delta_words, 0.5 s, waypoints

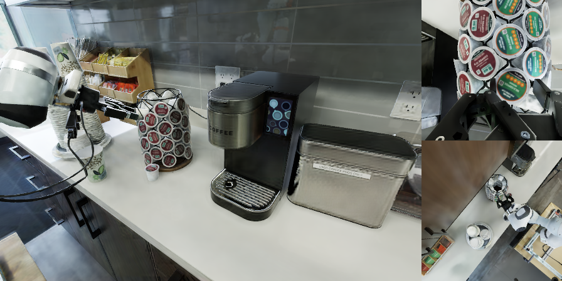R -272 247 663, 76 50 41, -47 -1 88, 55. Camera 462, -1 47 88, 100 3 0

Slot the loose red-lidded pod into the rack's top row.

R left 4 up 10 near 48 tipnear 11 ccw 15 tipleft 7 open 1
